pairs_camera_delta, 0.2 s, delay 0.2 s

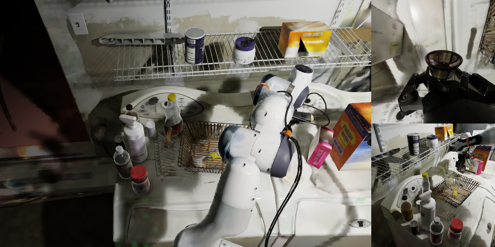R 446 16 1351, -2 66 75, -99 -11 8, 78. Camera 1102, 1 -66 -76

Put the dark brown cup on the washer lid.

position x=+28 y=+17 z=+22 rotation rx=-0.1 ry=-0.7 rz=-2.0 grip=-40
